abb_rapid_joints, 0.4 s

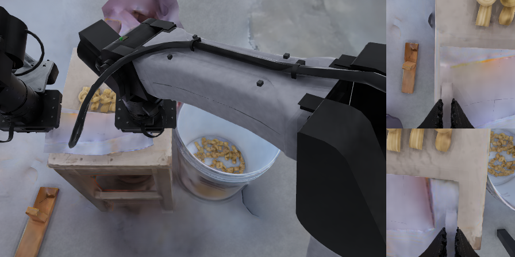R joints 41 113 88 -57 9 45, 321 17 72, 20 -2 -98, -9 -100 0, 8. L joints -3 96 67 -48 -1 1, 343 213 72, 21 0 -98, -8 -100 -2, 8. Camera 54 0 553, 46 -12 -88, -13 -99 7
T_ROB_R: MoveAbsJ [40.7,112.9,88.0,-56.8,8.6,45.0], vmax, fine, tool0;
T_ROB_R: g_MoveTo 8.4;
T_ROB_L: MoveAbsJ [-3.1,96.3,66.9,-48.3,-0.7,1.4], vmax, fine, tool0;
T_ROB_L: g_MoveTo 8.4;

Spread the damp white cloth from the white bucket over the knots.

T_ROB_R: MoveAbsJ [36.8,118.0,98.2,-61.1,8.2,41.2], vmax, fine, tool0;
T_ROB_R: g_MoveTo 0.0;
T_ROB_L: MoveAbsJ [-3.5,103.5,78.8,-52.8,-0.4,1.0], vmax, fine, tool0;
T_ROB_L: g_MoveTo 0.0;
